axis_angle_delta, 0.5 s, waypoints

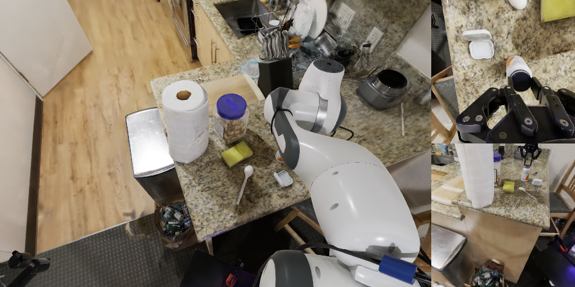R 605 101 117, 1 0 -100, 70 71 1, 37. Camera 102 179 804, 49 21 -85, 39 -92 0

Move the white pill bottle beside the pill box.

position: 0.0 0.0 -0.5; rotation: -0.01 0.01 1.00 42.2; gripper: 0.0
